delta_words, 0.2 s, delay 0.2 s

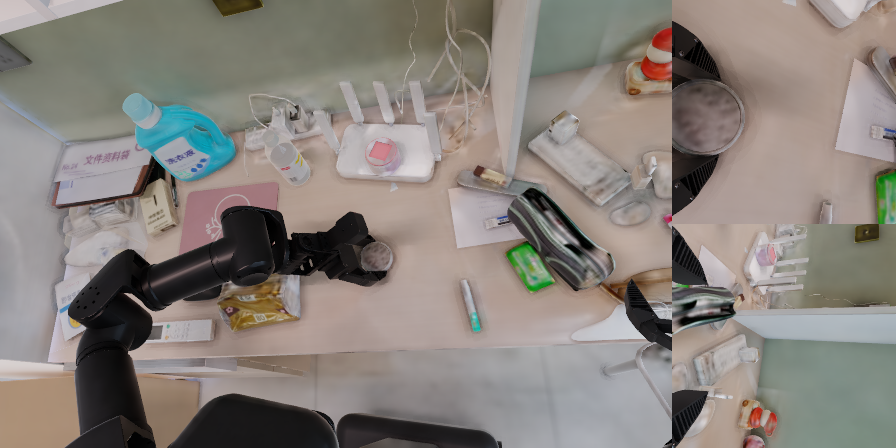R 258 718 186, -28 27 92, 96 -1 29, 94. L -190 932 299, 51 85 16, 30 0 -95, 71. Camera 939, -27 89 37, 96 29 0

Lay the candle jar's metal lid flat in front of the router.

L right 1 down 5 near 2 tipaway 0 open 23
